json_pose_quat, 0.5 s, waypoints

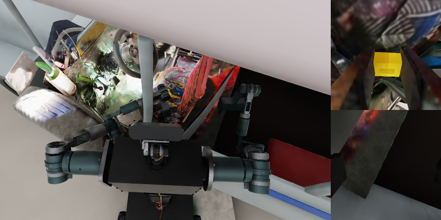R 433 -406 137, 3 2 -100, 4 -100 -2, 80. L 450 -17 56, -6 -10 -99, -95 -30 9, 21. Camera -170 -35 1263, 47 2 -88, 5 -100 1
{"right": {"position": [0.433, -0.406, 0.137], "rotation": [0.008, -1.000, -0.020, -0.014], "gripper": 0.080}, "left": {"position": [0.450, -0.017, 0.056], "rotation": [0.058, 0.805, -0.591, 0.005], "gripper": 0.021}}

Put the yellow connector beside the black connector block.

{"right": {"position": [0.433, -0.405, 0.137]}, "left": {"position": [0.508, 0.016, 0.052], "rotation": [-0.043, 0.654, -0.755, 0.031], "gripper": 0.010}}
